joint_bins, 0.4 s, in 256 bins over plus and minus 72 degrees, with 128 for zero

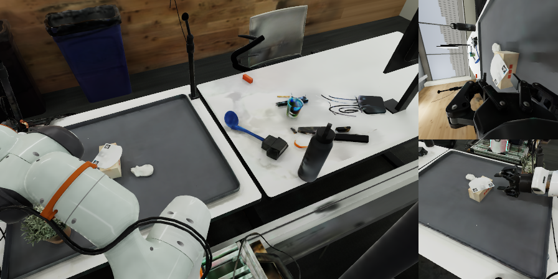R joints 44 57 -6 -68 -41 71 52, 544 198 105, -11 -93 -34, 6 34 -94, 64. Camera -210 -4 880, 62 -26 -74, -39 -92 -1

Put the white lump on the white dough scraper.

119 97 128 99 143 150 141 220
